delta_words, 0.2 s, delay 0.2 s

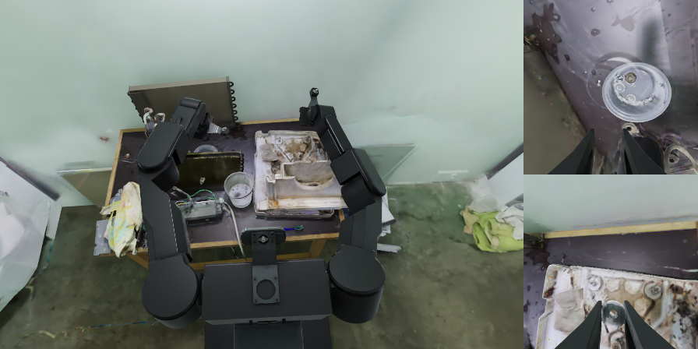R 145 1029 816, -31 81 49, 95 30 11, 19. L -239 1041 747, 4 98 18, -26 19 -95, 24. Camera 1198, -2 88 48, 100 2 0

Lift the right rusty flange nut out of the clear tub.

R right 39 down 62 away 17 tipaway 3 cw 2 tipright 17 close 19 L left 5 down 80 near 12 tipnear 1 cw 2 tipleft 4 open 1
